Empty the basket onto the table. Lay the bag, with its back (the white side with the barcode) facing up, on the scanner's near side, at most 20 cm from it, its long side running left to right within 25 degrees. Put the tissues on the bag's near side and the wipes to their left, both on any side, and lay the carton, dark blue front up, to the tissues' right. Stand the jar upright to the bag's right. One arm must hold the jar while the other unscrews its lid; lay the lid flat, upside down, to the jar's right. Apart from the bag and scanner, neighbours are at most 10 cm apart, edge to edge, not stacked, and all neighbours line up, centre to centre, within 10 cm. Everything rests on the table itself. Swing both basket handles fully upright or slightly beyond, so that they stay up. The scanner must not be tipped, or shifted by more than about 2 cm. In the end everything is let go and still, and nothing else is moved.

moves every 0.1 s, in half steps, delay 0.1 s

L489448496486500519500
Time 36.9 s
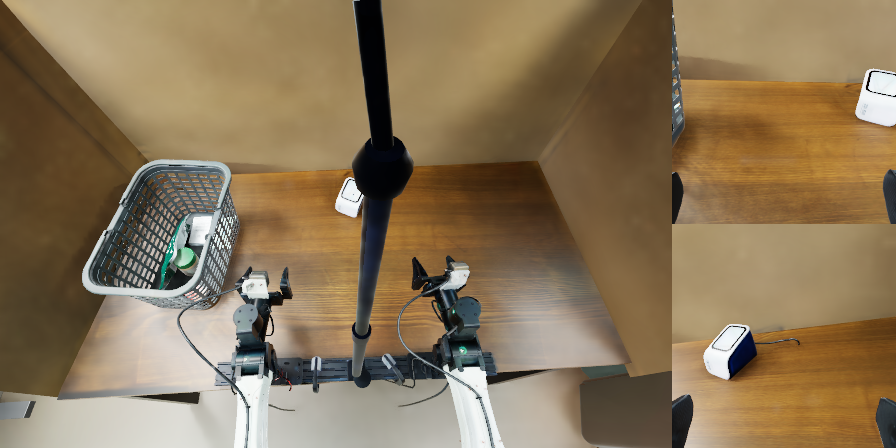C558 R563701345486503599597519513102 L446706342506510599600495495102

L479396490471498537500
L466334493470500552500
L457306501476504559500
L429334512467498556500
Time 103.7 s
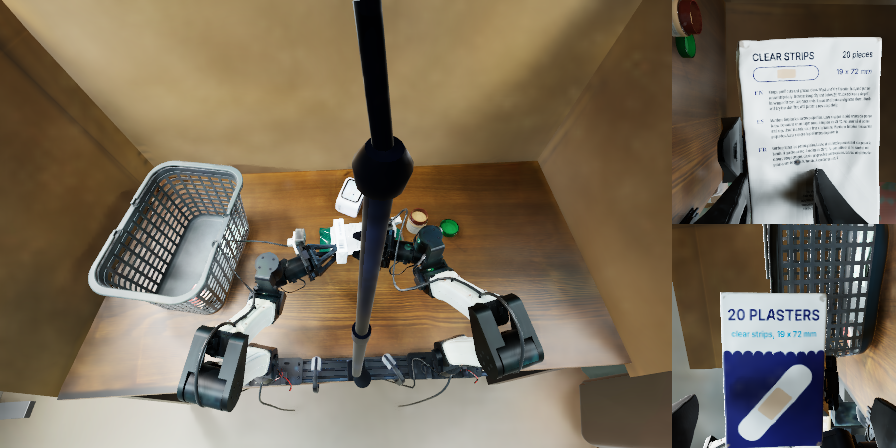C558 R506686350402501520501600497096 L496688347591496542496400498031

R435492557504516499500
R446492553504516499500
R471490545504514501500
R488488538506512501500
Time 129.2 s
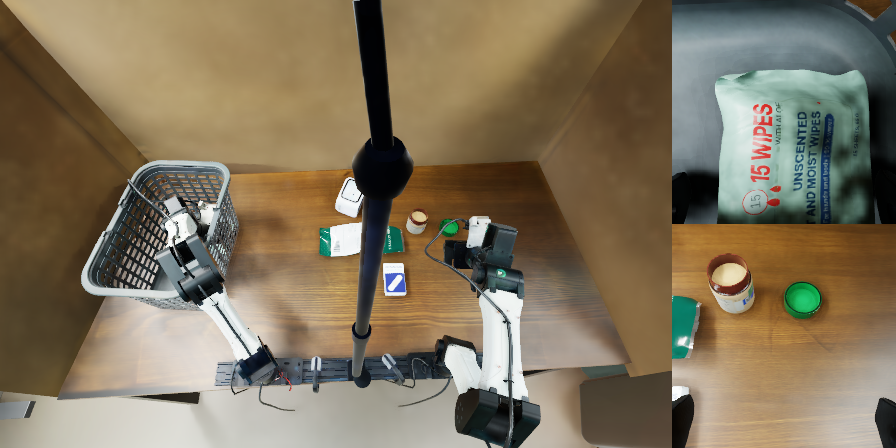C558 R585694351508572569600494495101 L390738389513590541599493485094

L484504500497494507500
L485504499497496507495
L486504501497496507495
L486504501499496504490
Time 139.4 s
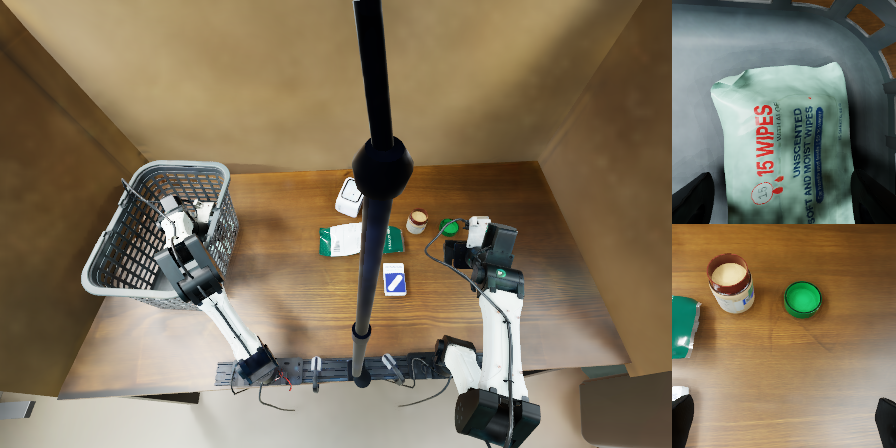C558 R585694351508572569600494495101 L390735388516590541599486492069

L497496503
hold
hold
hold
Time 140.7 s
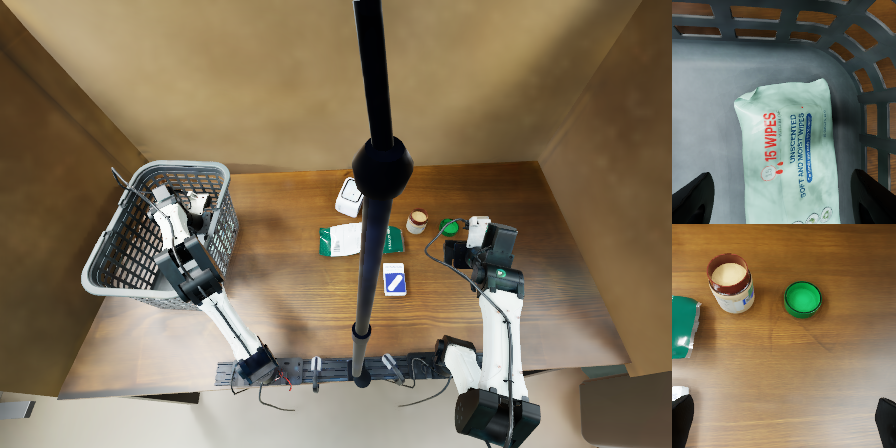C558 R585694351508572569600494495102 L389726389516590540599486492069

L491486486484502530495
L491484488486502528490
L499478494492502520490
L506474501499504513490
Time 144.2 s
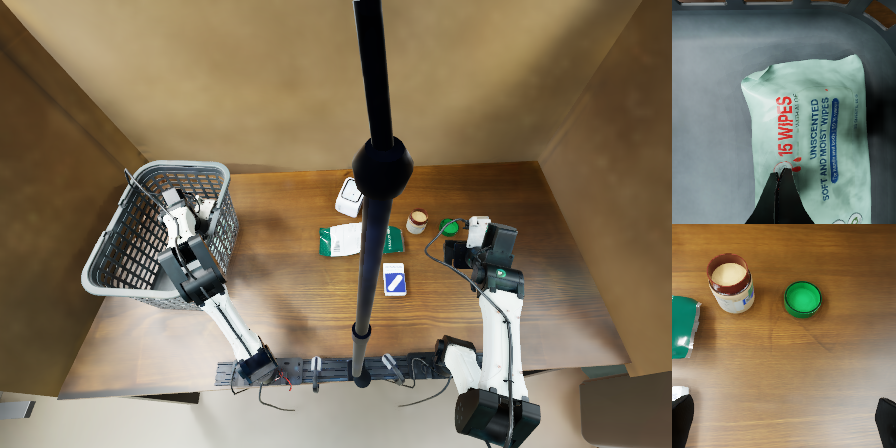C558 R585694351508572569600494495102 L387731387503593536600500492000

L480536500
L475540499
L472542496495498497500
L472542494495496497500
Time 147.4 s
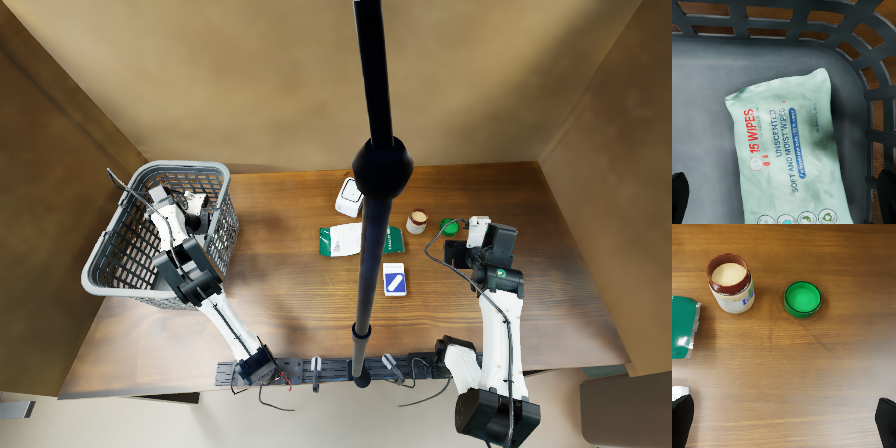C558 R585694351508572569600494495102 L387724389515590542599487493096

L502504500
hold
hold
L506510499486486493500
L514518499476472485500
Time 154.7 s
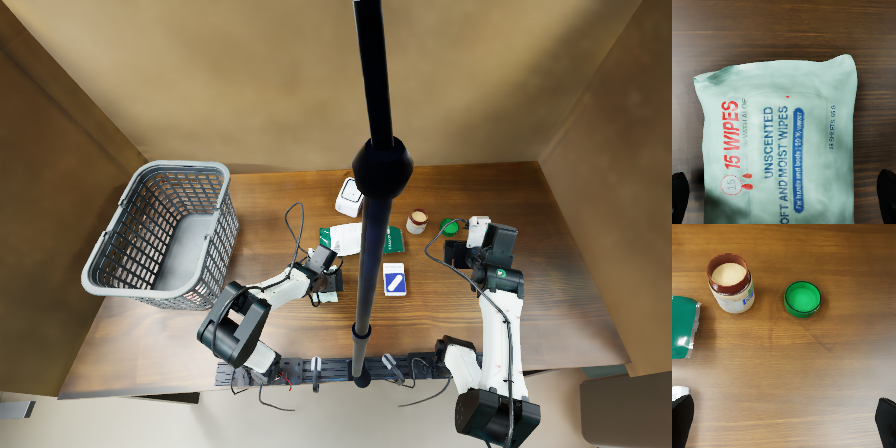C558 R585694351508572569600494495102 L485742344516593532599483499096

L505496497
L504494499
L502494502
L502494502
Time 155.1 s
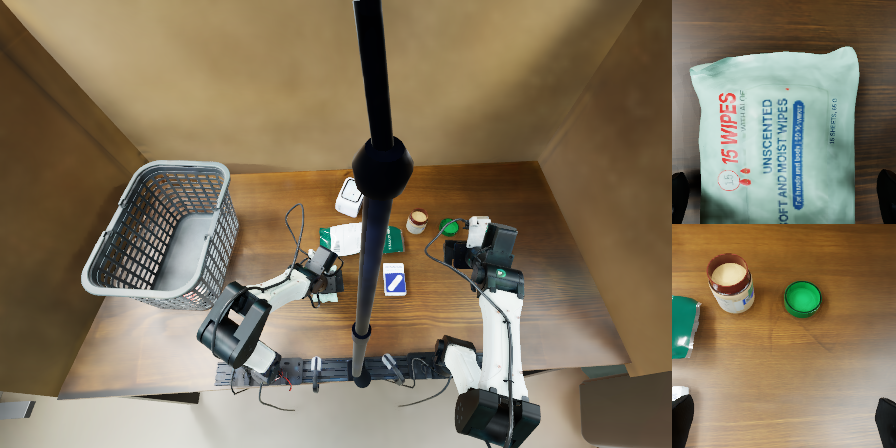C558 R585694351508572569600494495102 L485743343517593532598483500096

L502496502
hold
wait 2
L500462500
L500424500
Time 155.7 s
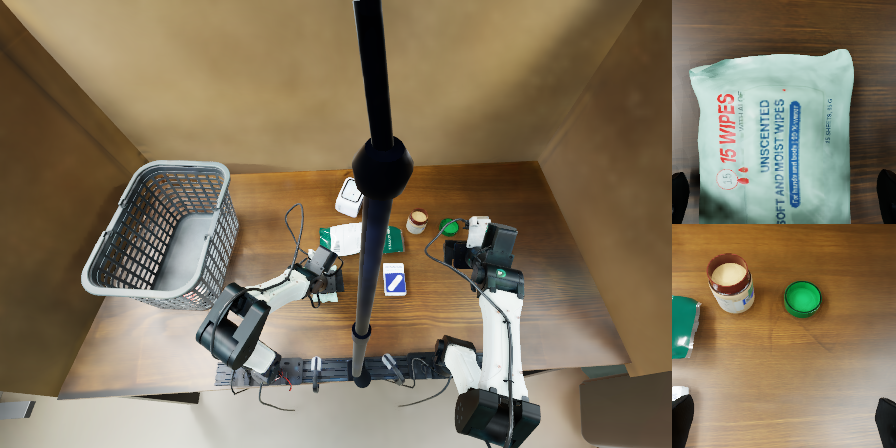C558 R585694351508572569600494495102 L485742343517593532598482500096

L503370514
L509330533513498493500
L477326544516490497500
L441338550516480500500
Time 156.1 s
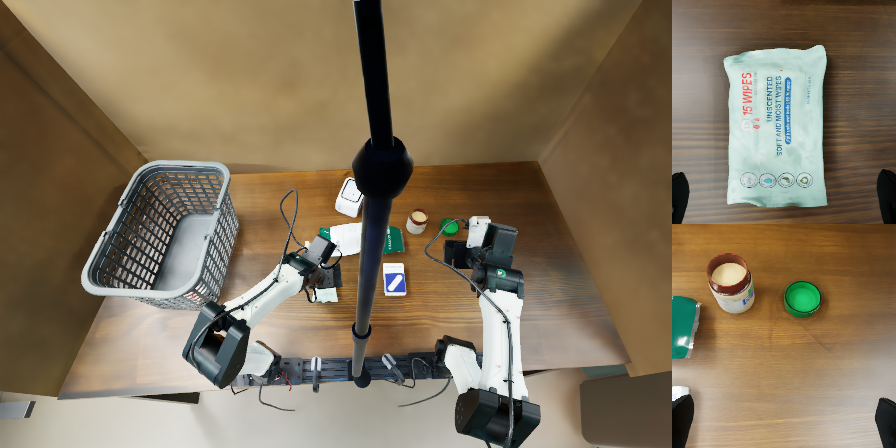C558 R585694351508572569600494495102 L484723341515594529599484500096

L405356554517472504500
L385366554521470510500
L371370549524468515500
L366370544524468517500
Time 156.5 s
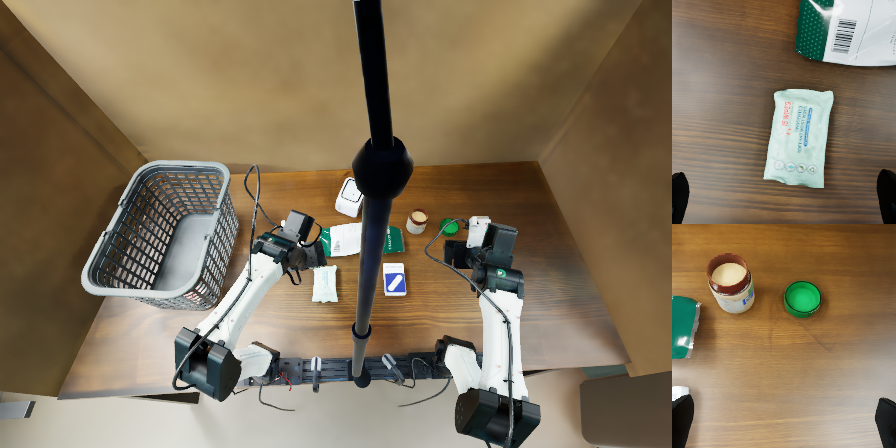C558 R585694351508572569600494495102 L470701347510593536597483515096

L361372537525466521495
L357372529527464521495
L351376521526462523491
L347378513524458523494
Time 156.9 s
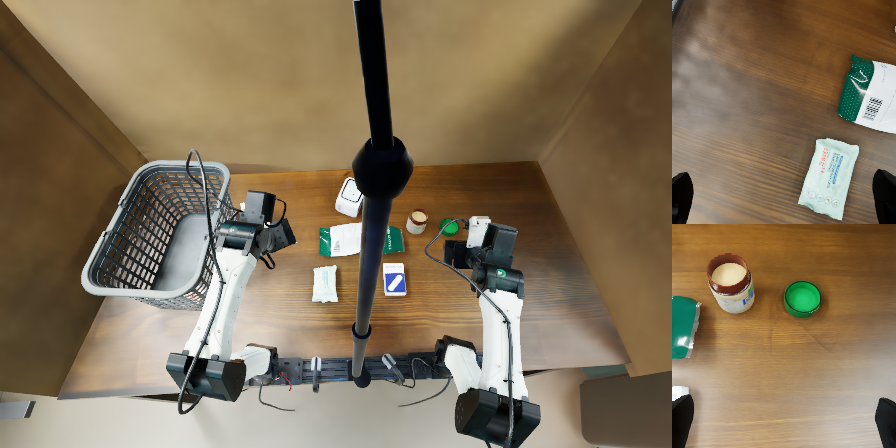C558 R585694351508572569600494495102 L449682352496588548593486534090

L340392507519450520493
L335412504514444515495
L325458498504428499494
L323492494499416484500
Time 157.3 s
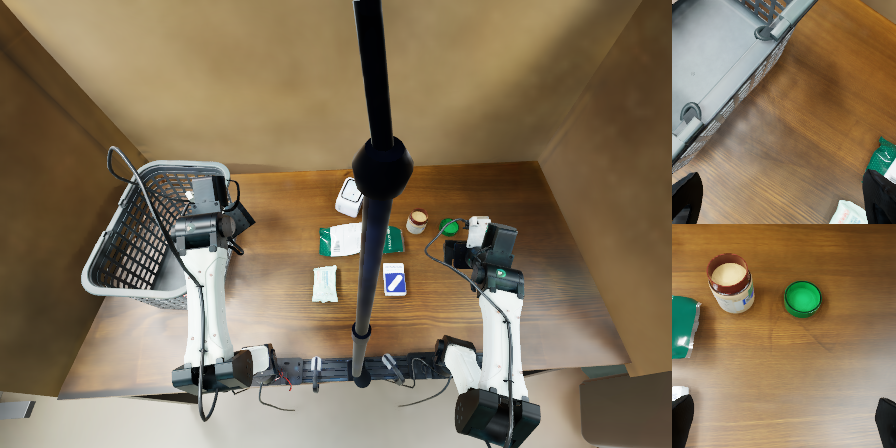C558 R585694351508572569600494495102 L424665353475581554580485558080

L331536488492414471494
L343564485489416461495
L368596478479436460495
L389616477471456459500
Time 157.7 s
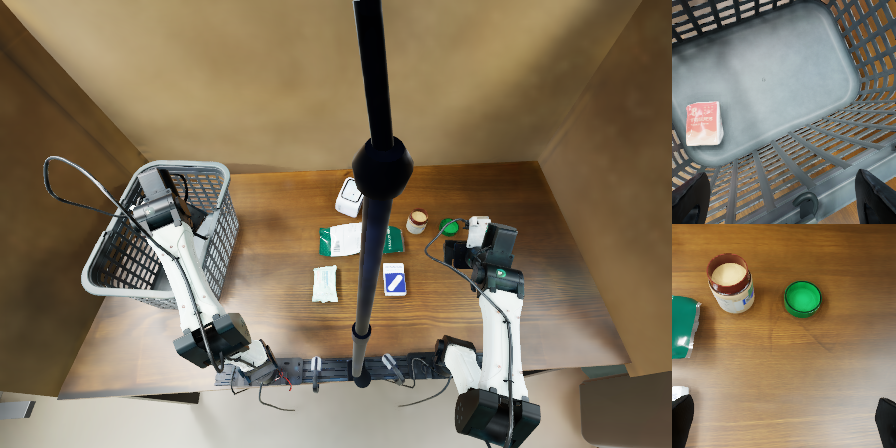C558 R585694351508572569600494495102 L396672351467588533543483589073

L414634472460484460500
L430642468456504458500
L452648459453526455500
L467650454452540451500
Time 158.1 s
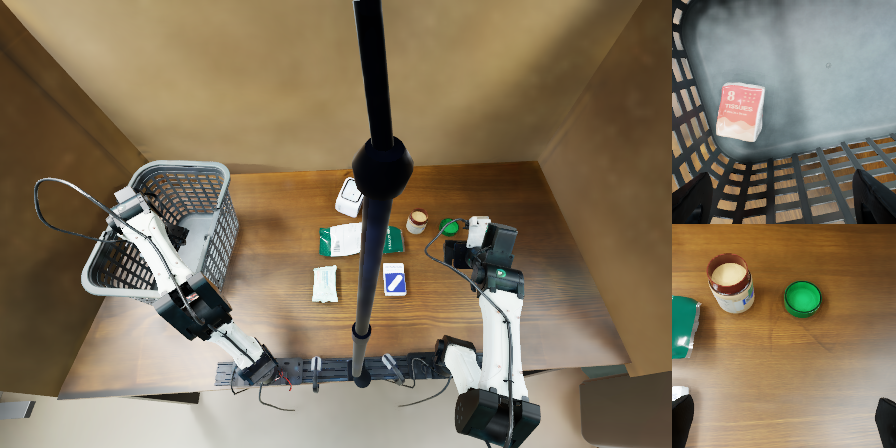C558 R585694351508572569600494495102 L382695345487599507529497596071

L482638457459534454500
L488630464466526456500
L494582473479514470500
L496544480488508482500
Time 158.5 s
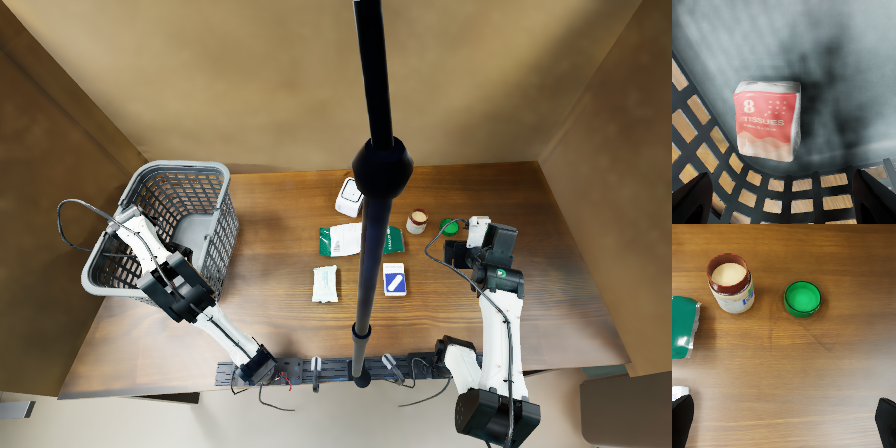C558 R585694351508572569600494495102 L380717340509598485542509590071

L497514486496504491500
L495510489497502495500
L495510489497502495500
L495508487497502495500
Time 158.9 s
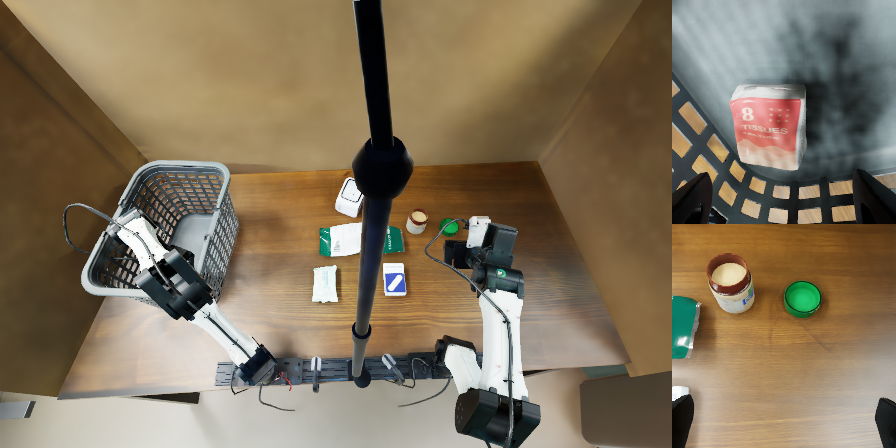C558 R585694351508572569600494495102 L380720340512598483545510589071

L497508488497500495500
L497508495
L498508498
hold
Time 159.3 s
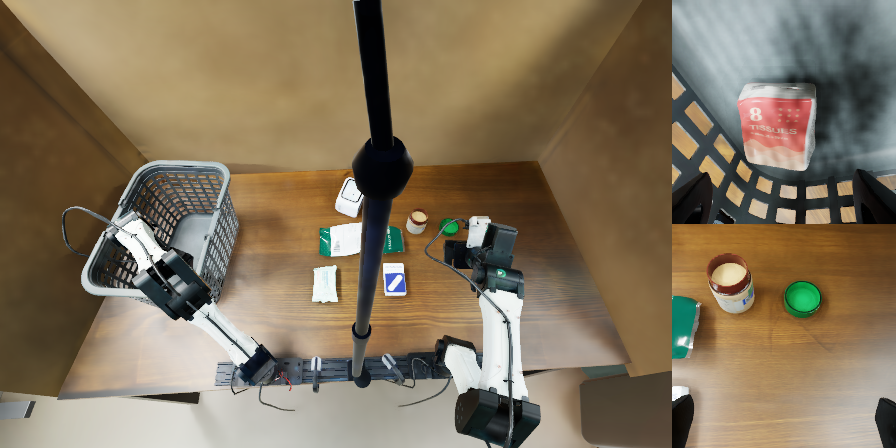C558 R585694351508572569600494495102 L379721338515597482545510589071

hold
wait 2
L501512496501502504500
L504528491504502507500
L511536483502502508500
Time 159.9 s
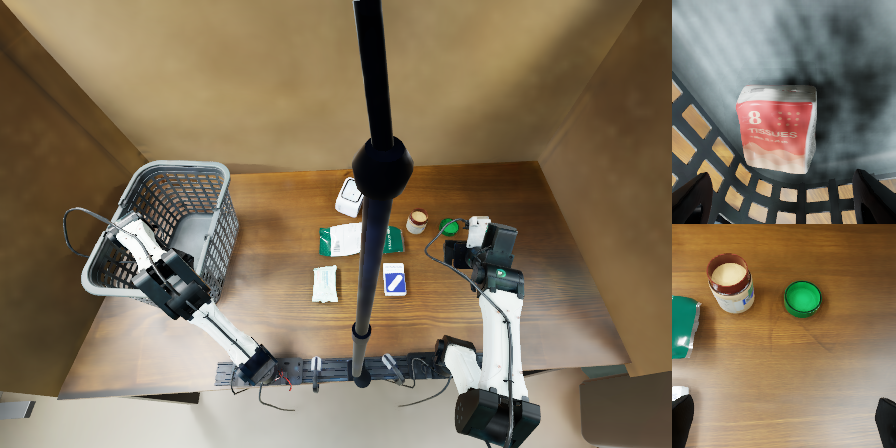C558 R585694351508572569600494495102 L379723338515597482546510588071

L514522479504502507500
L507514484504502509500
L502516489504502509500
L500524490502502508500
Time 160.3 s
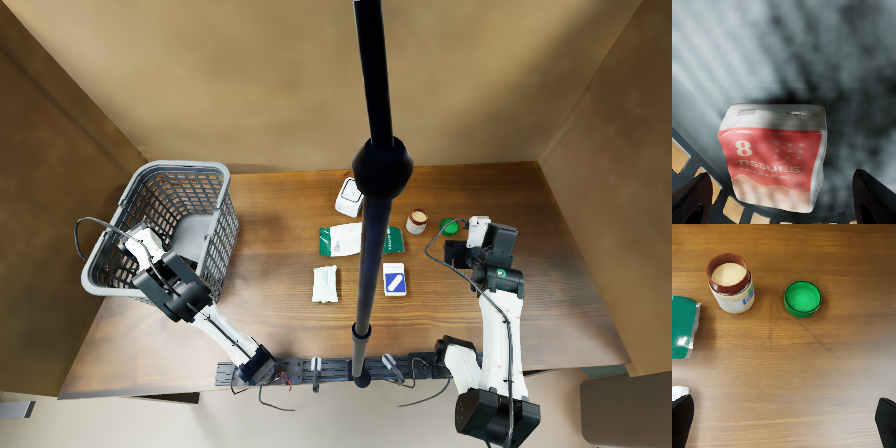C558 R585694351508572569600494495102 L381731336514598483546509588071

L502528489
L500524490
L500524490
L498512490
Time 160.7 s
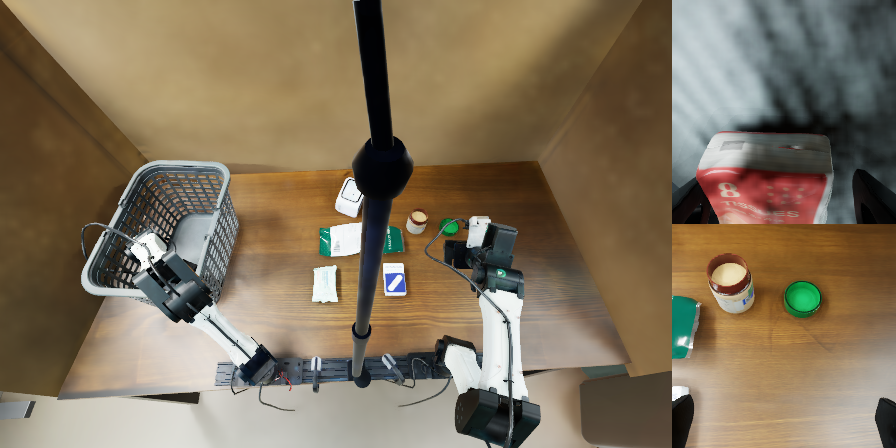C558 R585694351508572569600494495102 L381737336512598484546509588071

L500504490
L500500492498500502495
L500500492498500502495
L500500492498500502490
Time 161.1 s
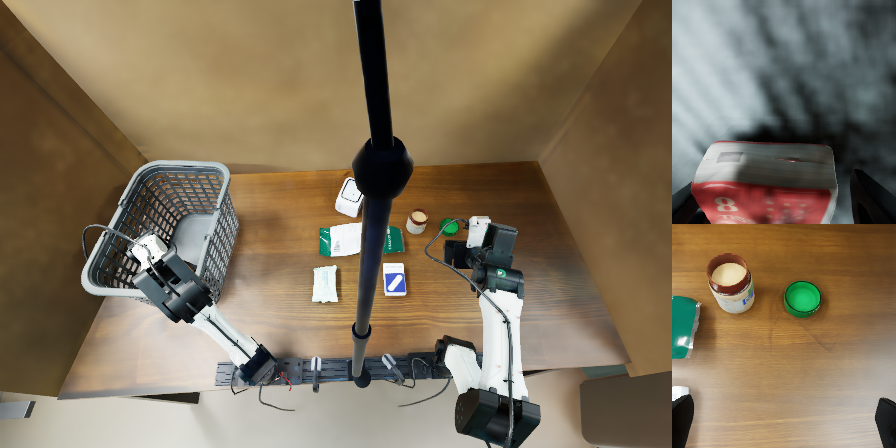C558 R585694351508572569600494495102 L381738336512598484546509588067

L499498494498500502490
L497496497499502504490
L498494498499502504490
L498494498501500504490
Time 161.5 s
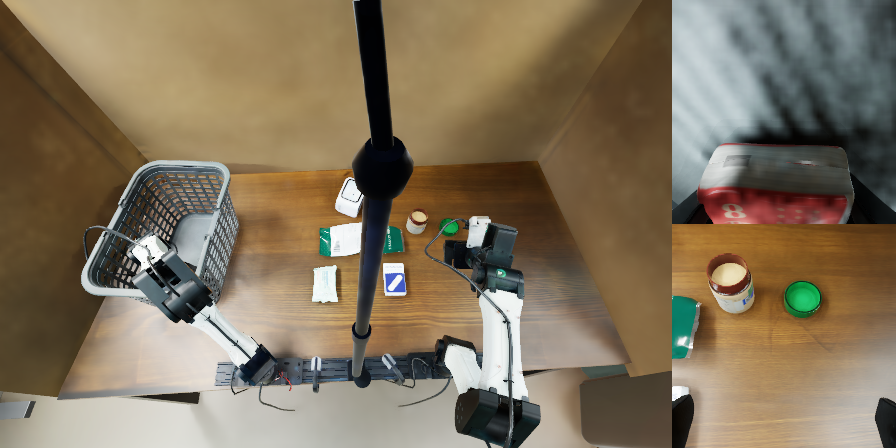C558 R585694351508572569600494495102 L382739335512598483546509588053

L498494498500500502490
L498496500500500502490
L498496502500500502495
L500496502500500500495
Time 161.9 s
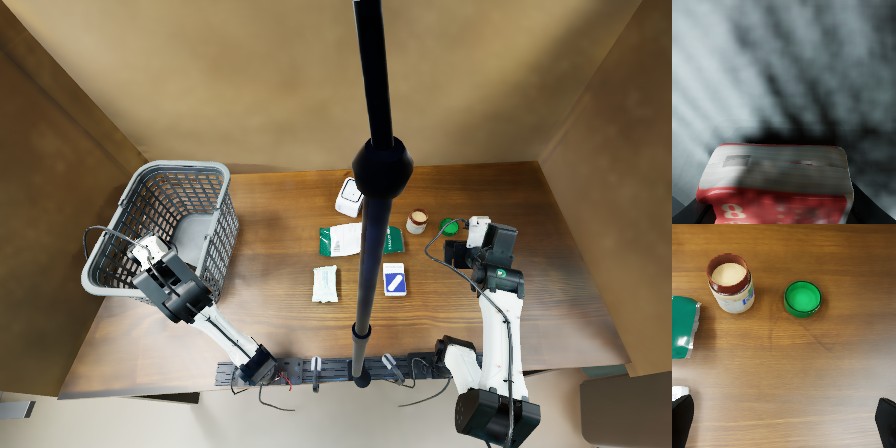C558 R585694351508572569600494495102 L381739334511598483546510588049

L500496502502500500495
L499496504502500502505
L499498504
hold
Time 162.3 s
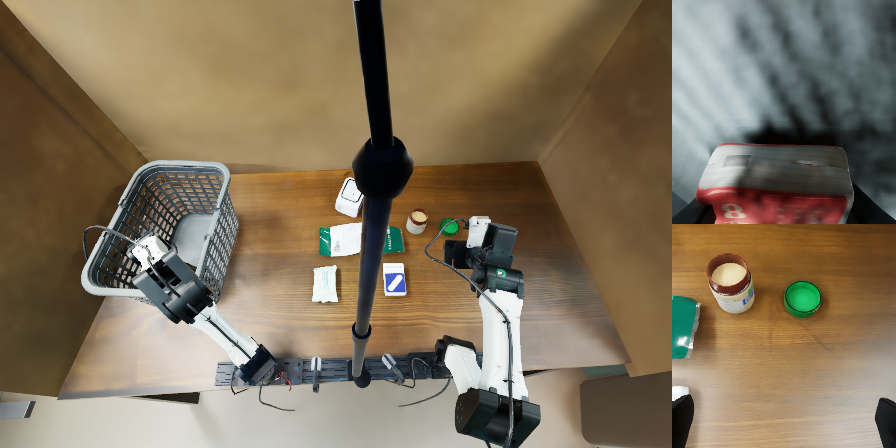C558 R585694351508572569600494495102 L381738334511598483546510588049

hold
hold
L501458504
L499416506
L487358523506500507500
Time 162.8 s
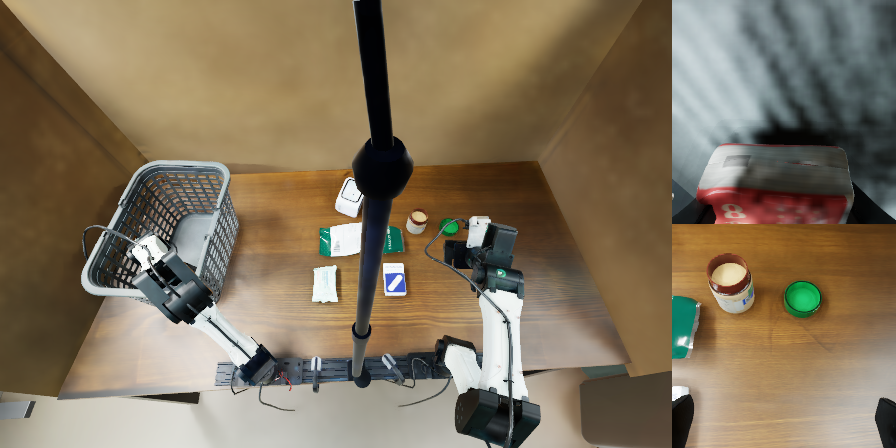C558 R585694351508572569600494495102 L382736333513597481546511588049

L475324542516500519500
L481312555526500535500
L494314565533500546500
L509316568540498553500
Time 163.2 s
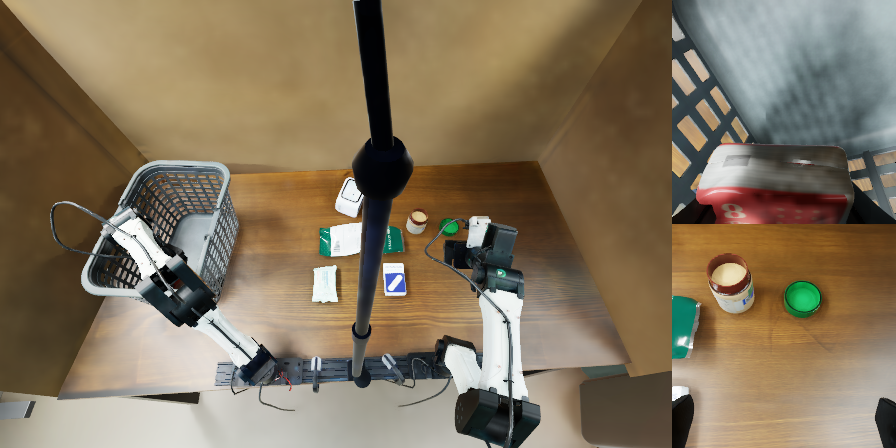C558 R585694351508572569600494495102 L380708338503599489546508588049

L515316566545496556500
L532320561550496550500
L546324560553498548500
L580348556549510534500
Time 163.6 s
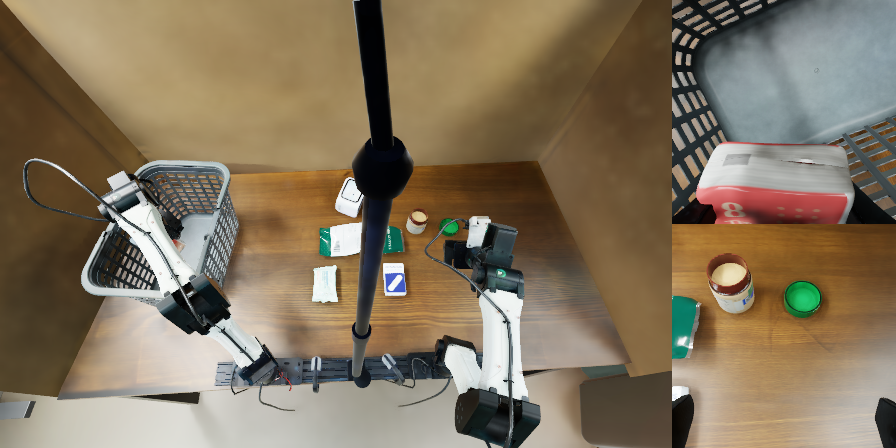C558 R585694351508572569600494495102 L384678349475595516548498588049

L607366558544522525500
L638418560528538508500
L657460560514550499500
L663518554494554489500
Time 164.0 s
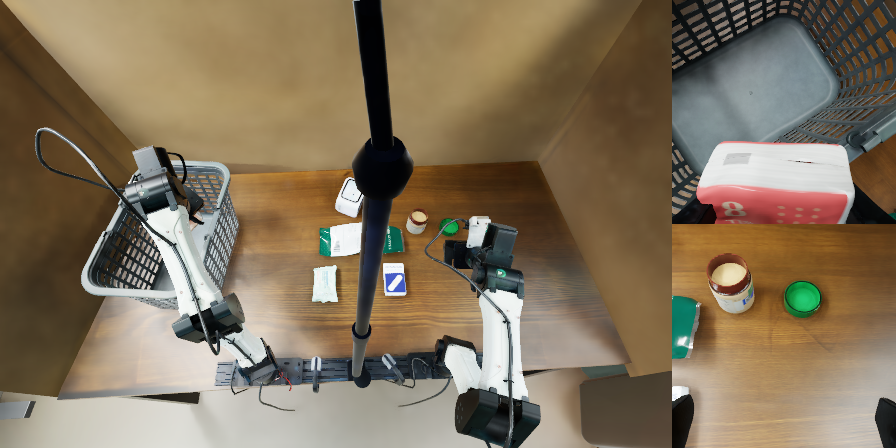C558 R585694351508572569600494495102 L404658358468585541563487576049

L669554551480554482500
L669586541469550480500
L666606539463546480500
L665624533457540481500
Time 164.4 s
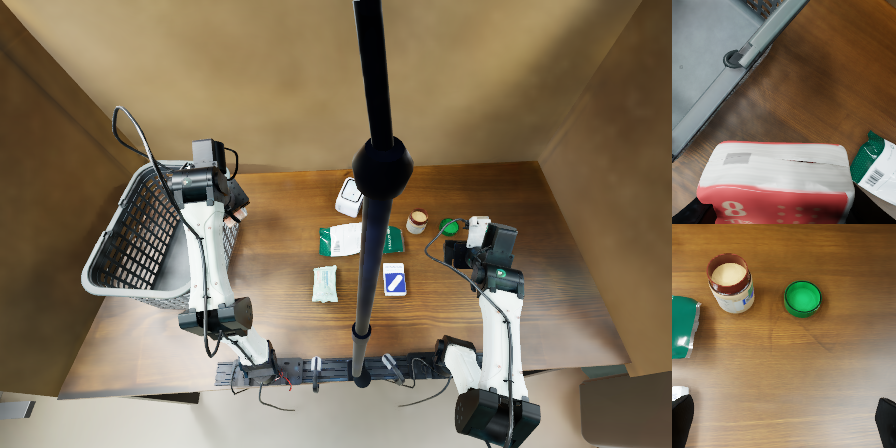C558 R585694351508572569600494495102 L431664365486590542583488554049

L665628525453538484500
L665624513454534488500
L664622503455532490500
L661624489456528493500
